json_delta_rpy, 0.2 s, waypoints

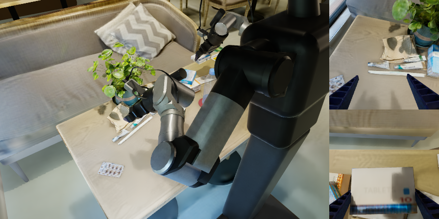R 583 -262 122, 54 1 -84, 2 -100 0, 102. L 374 346 184, 70 23 -67, 32 -95 0, 87. Camera -254 653 839, 58 -44 -68, -61 -79 -1

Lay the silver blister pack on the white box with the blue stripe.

{"right": {"position": {"x": -4.5, "y": 12.1, "z": 0.1}, "rotation": {"roll": -0.1, "pitch": 0.0, "yaw": 0.3}, "grip": 0.95}, "left": {"position": {"x": -11.9, "y": 23.8, "z": -15.8}, "rotation": {"roll": 0.0, "pitch": 0.2, "yaw": 3.3}, "grip": 0.83}}
